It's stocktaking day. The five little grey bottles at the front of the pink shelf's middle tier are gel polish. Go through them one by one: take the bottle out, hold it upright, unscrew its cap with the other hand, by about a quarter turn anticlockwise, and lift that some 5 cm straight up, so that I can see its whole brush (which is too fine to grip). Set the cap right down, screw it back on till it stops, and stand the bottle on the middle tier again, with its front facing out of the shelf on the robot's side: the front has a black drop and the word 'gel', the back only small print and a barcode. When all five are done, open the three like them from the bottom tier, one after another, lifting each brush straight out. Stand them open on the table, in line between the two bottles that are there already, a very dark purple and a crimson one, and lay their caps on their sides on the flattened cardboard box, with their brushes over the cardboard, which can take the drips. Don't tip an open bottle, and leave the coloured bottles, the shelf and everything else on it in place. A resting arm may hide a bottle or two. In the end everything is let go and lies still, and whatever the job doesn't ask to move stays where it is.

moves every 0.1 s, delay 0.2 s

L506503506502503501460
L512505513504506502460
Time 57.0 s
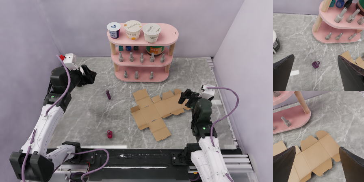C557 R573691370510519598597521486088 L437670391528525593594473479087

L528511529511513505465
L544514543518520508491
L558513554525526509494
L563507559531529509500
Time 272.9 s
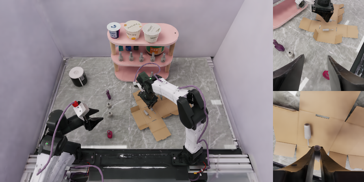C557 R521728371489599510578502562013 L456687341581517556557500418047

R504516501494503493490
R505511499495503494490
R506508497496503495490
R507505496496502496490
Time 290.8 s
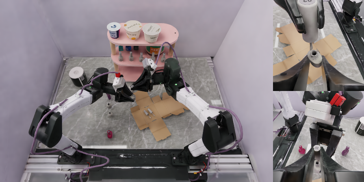C557 R493662364401500484484498599013 L499687362597515480480499402024

R500503500
R500502501
R500502501
R500502501 L499502500
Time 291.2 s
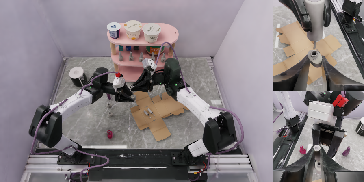C557 R493662363401500483483499599013 L499687362597514480480499402024

R500502501 L499502500
R500502501 L499502500
R500502501 L500502499
R500502501 L500502499
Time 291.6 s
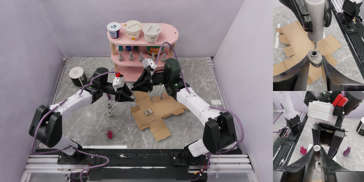C557 R493662363401500483483500599013 L499687362597514480480499402024

R500502501
R500502501
R500502501
R500502501
R500497501 L500506500
R500492501 L500512500
R500479501 L498527500501499501490
R500467501 L496538500
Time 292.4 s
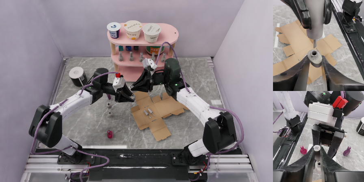C557 R493662363401500483483500599013 L499688362597515480480498402024

R500463501 L481539495502496500490
R500469500 L467534490504493499490
R500485500497500498490 L447520484507489499490
R500494500497500498490 L435504478510488498490
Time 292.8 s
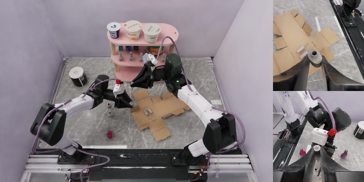C557 R493654364401500483483497599013 L495702358597517481482491402024

R500497500497500498490 L433498475512489497490
L434505470509492498490
R500497501 L452529471503497499490
R500496502 L468546471499500499490
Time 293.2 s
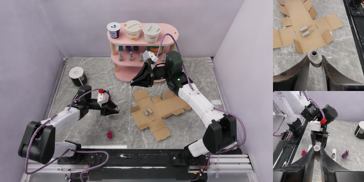C557 R493652363401501483483500599013 L474707355598518500501498400024

R499496502 L487558474497504498490
R499499502 L497559480499505497490
R499502502 L501545491503505496490
R499503502 L502530499508504495490
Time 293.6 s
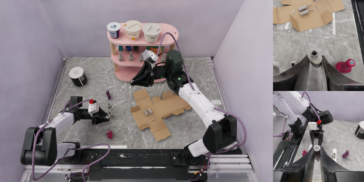C557 R493651363401501483483501599013 L462719350598521506507496400024

R499503501 L503515505511504495490
R500501501 L503508506511503495490
L504504504509503495490
L503501501507503495490
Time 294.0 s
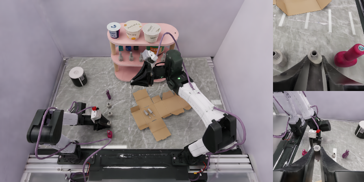C557 R493651364401501483483501599013 L462736346597522503505492400024

L503497501505503495490
L503494500504502495490
L503493499503502495490
L503494498502502495490
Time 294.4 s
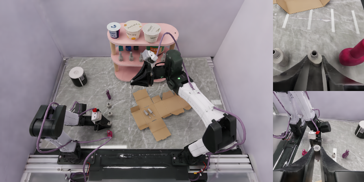C557 R493651364401501483483501599013 L462738347598522503504497400024

L503493497500502495490
L503494496499502495490
L503494496498502496490
L502496496498502497490
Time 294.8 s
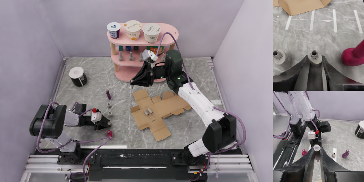C557 R493651364401501483483501599013 L462738348598520504504501400024

L501497498
hold
hold
L500500502
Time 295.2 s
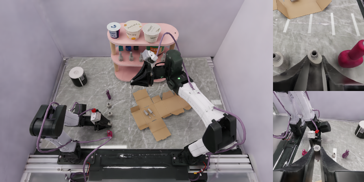C557 R493651364401501483483501599013 L463737347598517502502499400024

L500500504
L500499504
L500499504
L500499503
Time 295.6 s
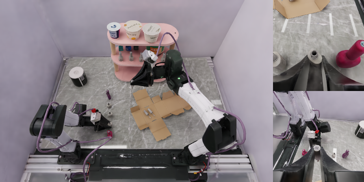C557 R493651364401501483483501599013 L463737346599517501502497400024

L499500501
hold
hold
hold
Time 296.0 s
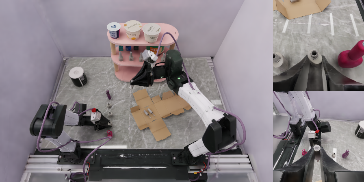C557 R493651364401501483483501599013 L463737347599517501502498400024

hold
hold
L500500501501499500524
L500499501501500500524
L500499501501500500522
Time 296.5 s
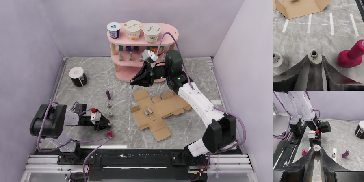C557 R493651364401501483483501599013 L463737347599517501502498400024

hold
L495500501499497500500
L490500503499495500500
L486493504499494500500
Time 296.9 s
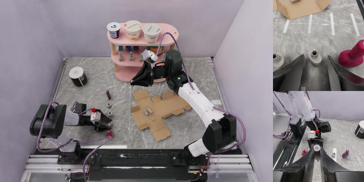C557 R493651364401501483483501599013 L463737347599517502502499400047

L485485502500494500500
R500502500 L491465500500497500500
R501503500501501499490 L496450497
R508517503502508491490 L501440493
